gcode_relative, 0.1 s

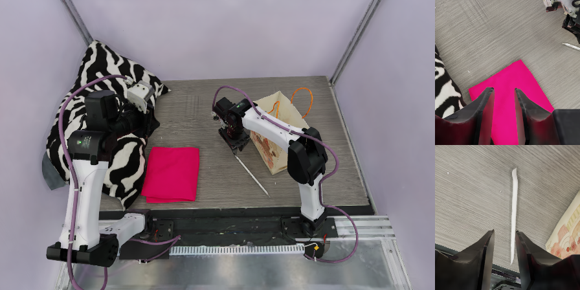R 292 -46 108, 13 9 -99, 56 -83 0, 24. L 266 222 354, 73 -45 -51, -54 -84 -3, 23. Camera -170 9 952, 50 2 -87, -1 -100 -3

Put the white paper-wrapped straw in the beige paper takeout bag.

T1 G91 G1 X2.8 Y0.4 Z-4.2 A-0.3 B0.3 C0.1 S23.8
T2 G91 G1 X-0.3 Y-0.6 Z0.2 A0.1 B-0.2 C0.0 S23.7
